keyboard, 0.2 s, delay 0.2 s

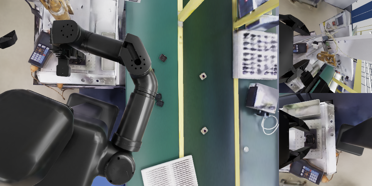R -210 806 199, 0 100 0, -100 0 3, 64. L -406 612 268, 40 56 72, 88 -1 -47, 94. Camera 850, 18 98 1, 98 -18 0

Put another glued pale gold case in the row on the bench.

R> a1 f3 s1
